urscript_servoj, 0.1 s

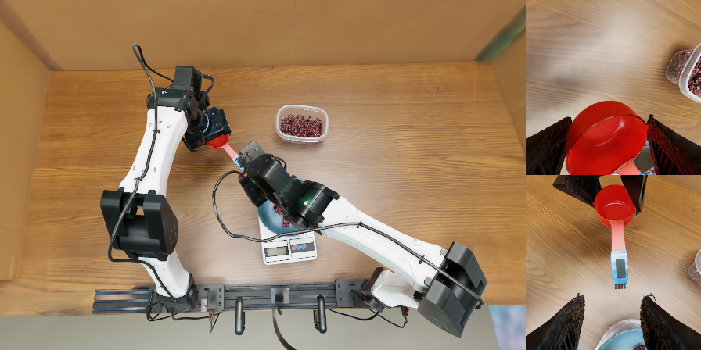R joints 51 86 64 -24 8 10, 288 68 194, 55 45 -70, 63 -78 -1, 48. L joints -6 111 99 -65 14 -26, 415 159 160, 19 -27 -94, 27 -91 31, 64. Camera 29 36 903, 34 0 -94, -3 -100 -1
servoj([0.8983, 1.5051, 1.1197, -0.4271, 0.1409, 0.1788]) # right
rq_move(122) # right
servoj([-0.1111, 1.9325, 1.7321, -1.1309, 0.2512, -0.4533]) # left
rq_move(75) # left

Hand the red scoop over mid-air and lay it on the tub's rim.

servoj([0.9101, 1.5014, 1.1093, -0.4028, 0.1991, 0.2123]) # right
rq_move(120) # right
servoj([-0.1210, 1.8907, 1.6885, -1.1349, 0.2746, -0.3850]) # left
rq_move(90) # left
